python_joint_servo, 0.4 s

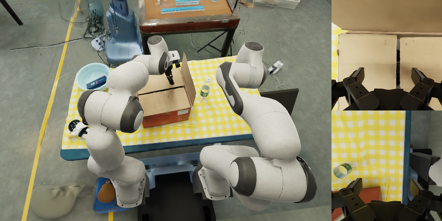R joints -5 -39 -7 -147 -5 107 37, 329 -333 344, -3 0 -100, -100 2 3, 85. L joints -19 7 -6 -118 -15 134 21, 539 -38 256, 6 -24 -97, -99 -14 -3, 85. Camera -194 36 1192, 48 -2 -88, -8 -100 -1
right.servo_j([-0.096, -0.680, -0.124, -2.563, -0.086, 1.863, 0.644])
right.gripper.move(0.085)
left.servo_j([-0.330, 0.129, -0.109, -2.062, -0.255, 2.340, 0.374])
left.gripper.move(0.085)

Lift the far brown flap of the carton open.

left.servo_j([-0.354, 0.235, -0.150, -2.058, -0.319, 2.536, 0.414])
